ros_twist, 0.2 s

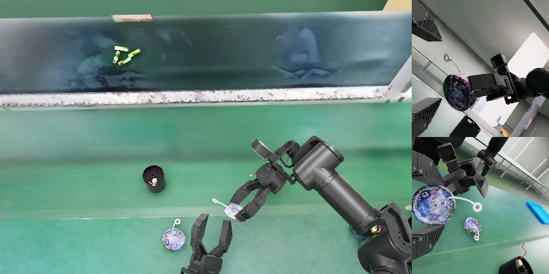R 381 -73 150, -52 71 -48, 75 12 -65, 72. L 372 -16 153, 94 -26 24, 2 -66 -75, 98. Camera 59 23 1210, 48 -1 -88, -3 -100 0

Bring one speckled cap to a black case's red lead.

right_twist: {linear: {x: 0.020, y: 0.034, z: 0.014}, angular: {x: 0.06, y: 0.17, z: -0.11}}
right_gripper: {position: 0.060}
left_twist: {linear: {x: 0.000, y: 0.000, z: 0.000}, angular: {x: 0.00, y: 0.00, z: 0.00}}
left_gripper: {position: 0.098}
